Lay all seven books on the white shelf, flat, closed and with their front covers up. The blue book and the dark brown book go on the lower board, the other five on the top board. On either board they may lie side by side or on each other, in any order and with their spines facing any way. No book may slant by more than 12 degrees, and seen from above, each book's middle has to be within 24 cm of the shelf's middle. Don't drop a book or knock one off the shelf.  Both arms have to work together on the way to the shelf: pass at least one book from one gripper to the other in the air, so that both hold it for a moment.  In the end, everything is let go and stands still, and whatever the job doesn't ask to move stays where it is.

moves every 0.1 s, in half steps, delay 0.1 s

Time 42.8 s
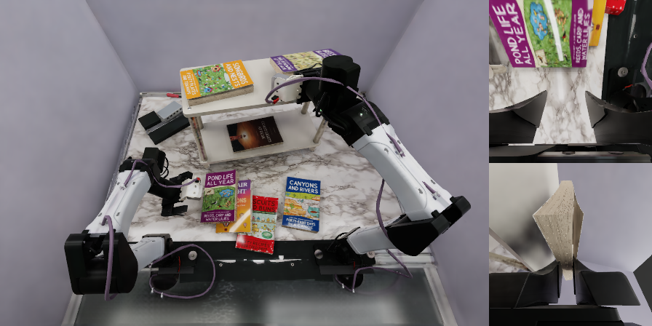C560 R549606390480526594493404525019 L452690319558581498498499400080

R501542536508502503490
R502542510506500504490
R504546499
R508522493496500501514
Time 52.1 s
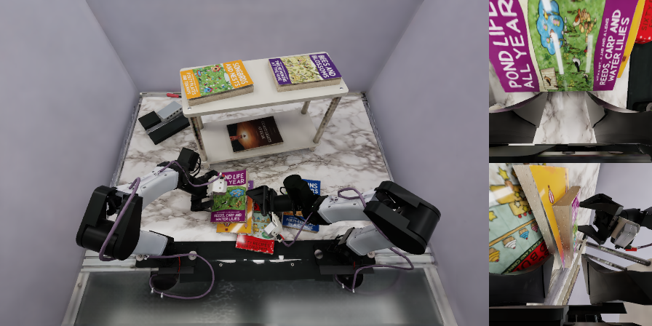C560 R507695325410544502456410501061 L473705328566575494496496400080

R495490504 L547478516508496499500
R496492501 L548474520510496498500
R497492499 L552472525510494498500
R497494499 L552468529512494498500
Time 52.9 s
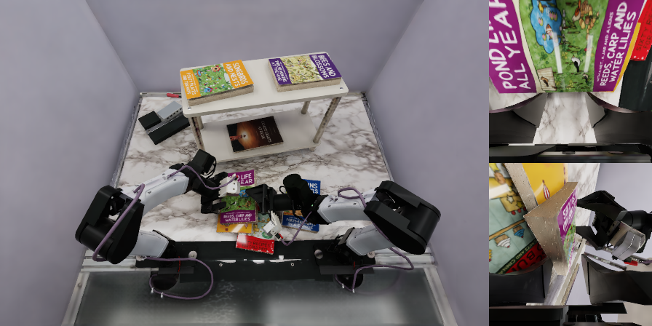C560 R506694326410544504456410501061 L480705326559580494501492400080

R497492497499498509483 L553464533516506481500
R497490497501498513470 L553462533515506479500
R494486496502496516481 L553462533515508479500
R492480497503496520469 L553462533515508479500
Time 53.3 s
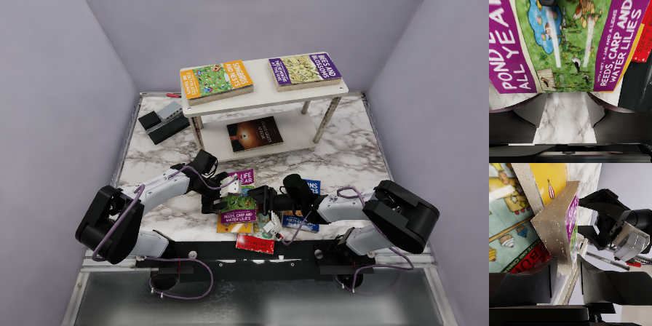C560 R507696327411545504455411503036 L480705326558581495502492400080

R488470496505494524480 L553462533515508479500
R485464495505494524474 L543456533517508478500
R483460496505494524475 L532452533517508478500
R485450495505494524475 L509438533517510476500
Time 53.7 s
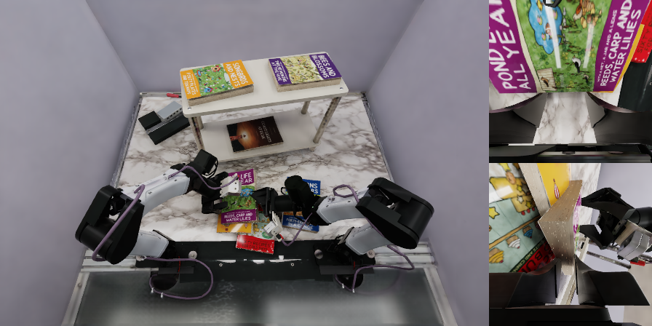C560 R508697327410543504457410504026 L480705326558581495503492400080

R485440495504494522490 L485424534515508477500
R500418494505494524490 L467412530515510479500
R515406494502496521477 L446412527516508485500
R530386495500498523478 L446430516512508493500
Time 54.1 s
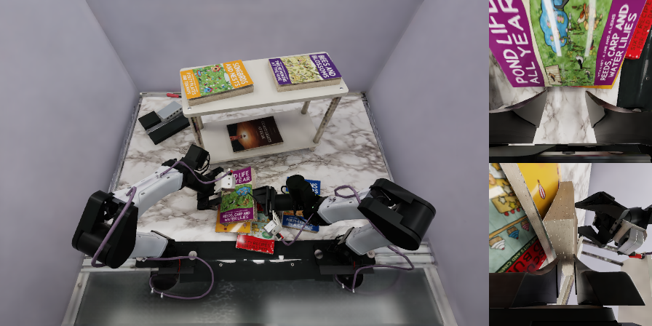C560 R506691326407536503464407501023 L477699328564577496501494400080

R541380495499498524479 L453446507507508497500
R539408496494498517490 L473462502507508497500
R531436492492498512490 L487468505507506497500
R518474491489496504490 L495472508509504496500
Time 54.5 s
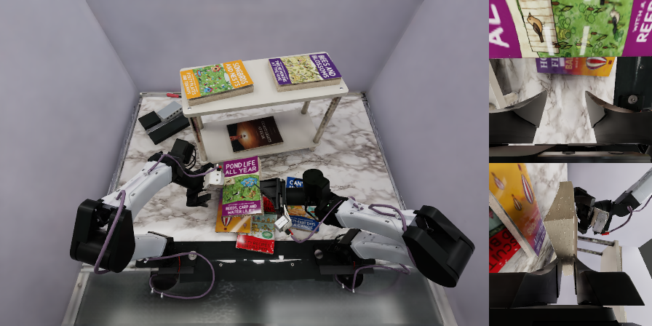C560 R511673327403523505477403497022 L470694328565576495499495400080

R510496492489498500490 L497474514510502498500
R507500497491498499490 L498474518512502498500
R505494502 L499474520512500498500
R505490502 L499476520512500498500
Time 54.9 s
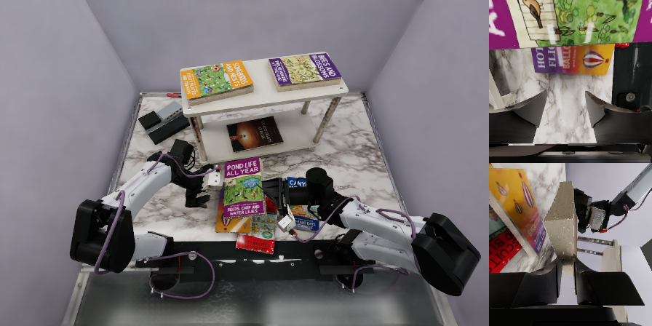C560 R512672325403524502476403501022 L470693328565575494497495400080

R503486503 L499484513508500499500
R501484504 L498494507
R501486502 L500500500
R501488502
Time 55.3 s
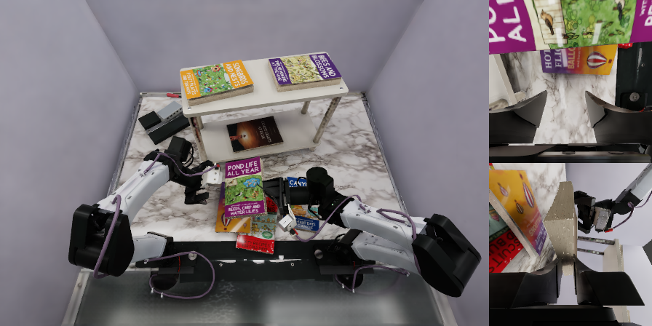C560 R513672326403523502477403502022 L470690330566575498497500400080

R500494500
hold
hold
hold
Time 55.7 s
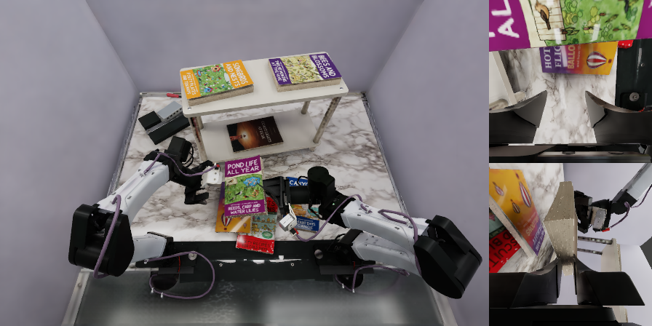C560 R513671326403522502478403502023 L470690330566575498497499400080

R509482501502508499490
R517460500502516499490
R535412502502534499490
R552378508502552499490
R563362508497564497490
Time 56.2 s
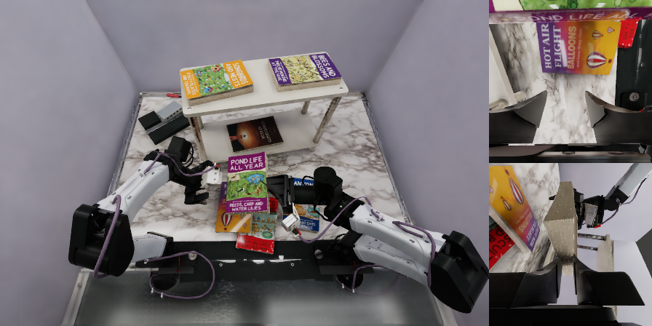C560 R516661325402519509481402500023 L470690330566575498497499400080

R572370515490572491490
R578396525482578486490
R582414535478584481490
R588420543479590480490
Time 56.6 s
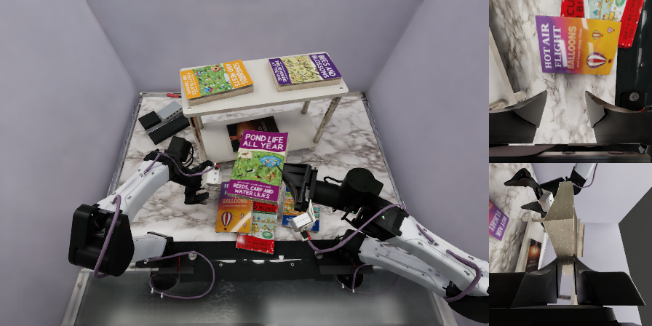C560 R523629321406511531488401501022 L470690330566575498497499400080

R593410546484592480490
R596406566489596483490
R601406585492600486490
R600424616494604485490
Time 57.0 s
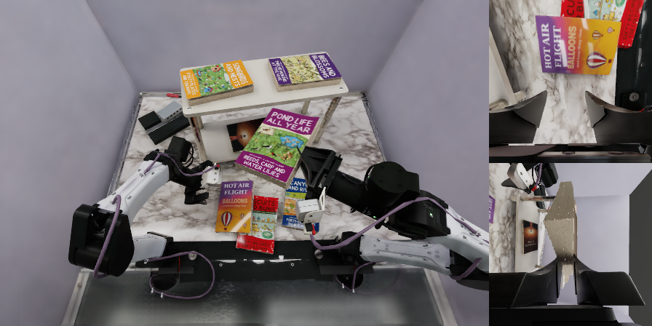C560 R532609323420517557488401512022 L470690330566575498497499400080

R599436633496604484490
R587456649497594486490
R575470649498582488490
R549492644498560490490
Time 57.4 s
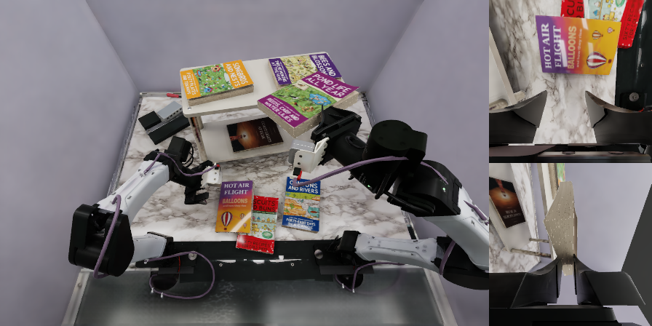C560 R544595342453520586492402519022 L470690330566575498497499400080

R528504639497544493490
R511514639500530494490
R496510641503520497490
R489504639506516500490
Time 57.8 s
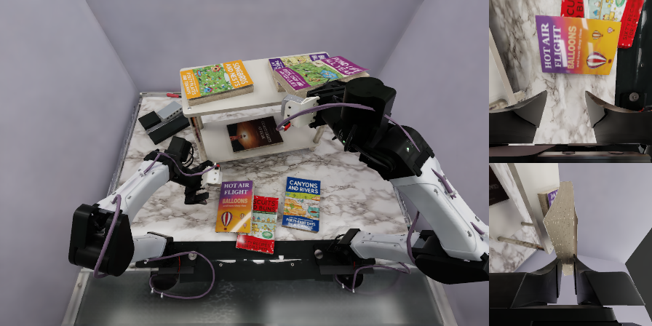C560 R550597364476526593493403525022 L470690330566575498497499400080

R489498637509514501490
R492510608511512502490
R496526579513510501490
R499538543513508499490
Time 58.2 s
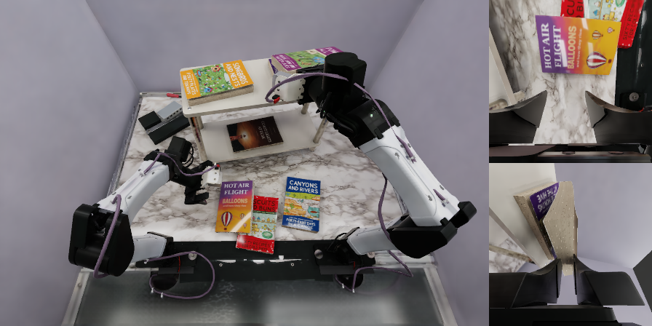C560 R549602383481528594495404528022 L470690330566575498497499400080

R501550525512506498490
R504542516506506498514
R511522506504506499500
R514516503492508497510
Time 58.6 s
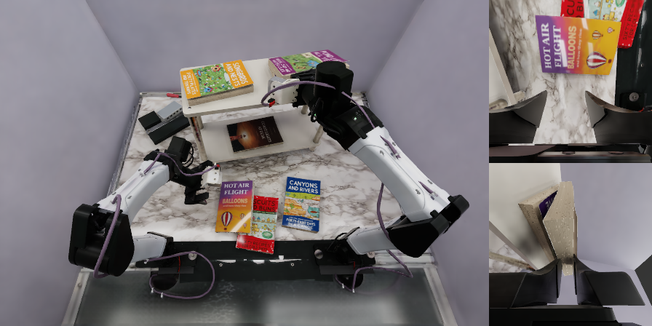C560 R547608387481525595495403525028 L470690330566575498497499400080

R514520503481508495500
R513522501473508491506
R512530504469508491507
R510554503461508487510
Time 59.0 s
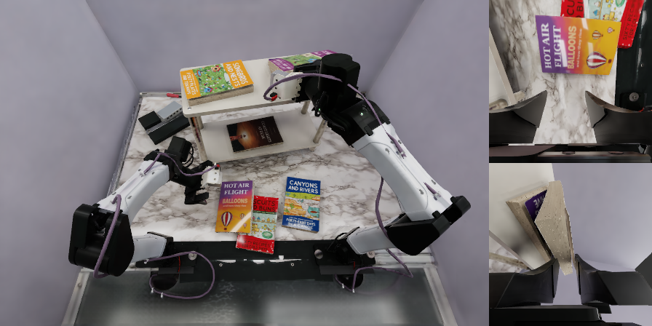C560 R548603386480526595497403526037 L470690330566575498497499400080

R510572503455508483500
R510578498457508482505
R510580494461508483500
R514582480468506484500
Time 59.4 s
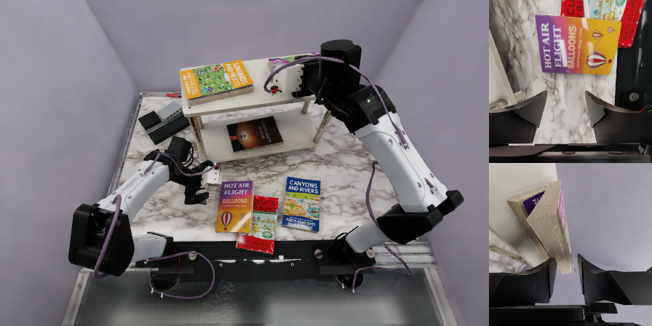C560 R548602386481536591496407536045 L470691330566575498497499400080

R515578473473508485500
R515564462480508486500
R518554448482508488500
R523534431487506488500
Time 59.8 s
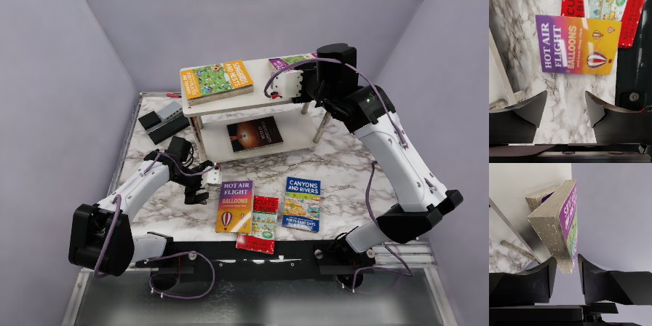C560 R549609383482544588494410544046 L470690330566575498497499400080

R525514420489508489500
R528512429489510489500
R528530444485512484500
R521552471480512482500
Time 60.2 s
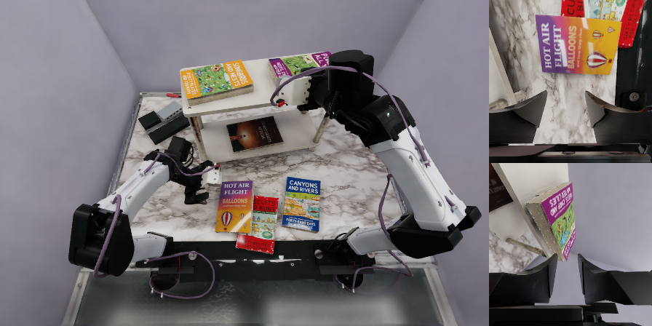C560 R550602373478539589497408540046 L470690330566575498497499400080

R516560485479512480500
R514558492482510481500
R513554495482510481500
R511552496485510482500
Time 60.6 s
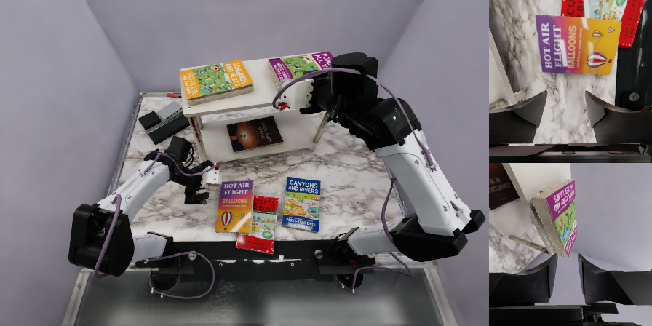C560 R551602371479541589497409541046 L470690330566575498497499400080

R511552496485510482500
R509548496485508484500
R506544500486506486500
R505538502489504489500
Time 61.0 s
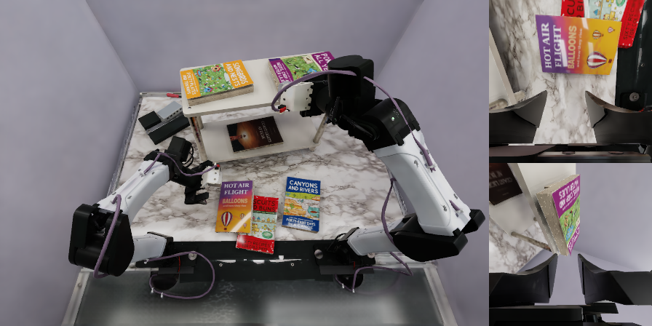C560 R552605370483544588494410544046 L470690330566575498497499400080

R500526504493502492500
R497514503
R495502504
R496494501
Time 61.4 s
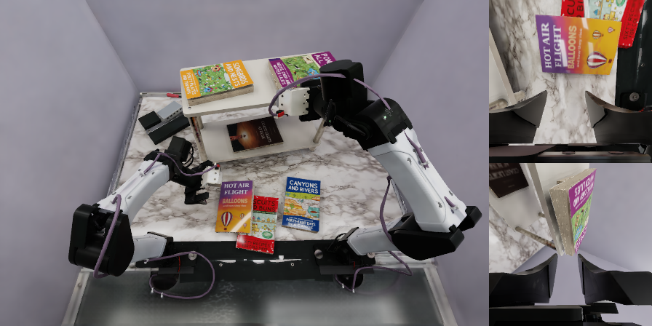C560 R553609370487549586491413549046 L470691330566575498497499400080

R498492501
R498490501
R498490501
R500490500
R500490500
R498492501
R500490500
R500492500
R500492500
R498494501
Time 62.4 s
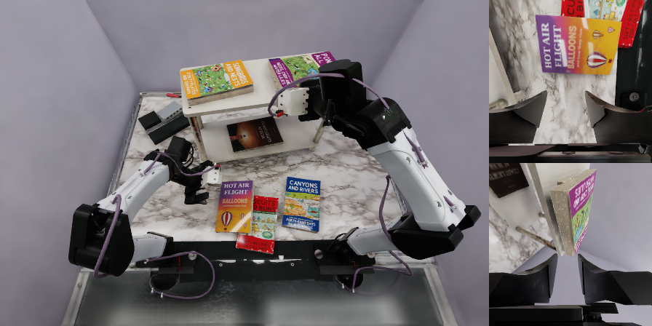C560 R552609371487549586491413549046 L470691330566575498497499400080

R498496501
R498496501
hold
hold
